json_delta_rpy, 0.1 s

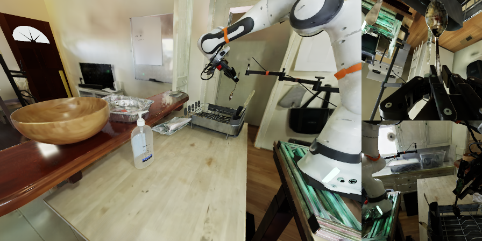R 407 -349 351, -76 -11 -64, 34 -91 -25, 14. Camera 395 611 464, 34 -84 -43, -92 -40 4

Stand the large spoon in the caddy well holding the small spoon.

{"arm": {"position": {"x": -9.7, "y": -8.6, "z": 2.1}, "rotation": {"roll": -3.0, "pitch": 0.6, "yaw": -2.2}, "grip": 0.00}}
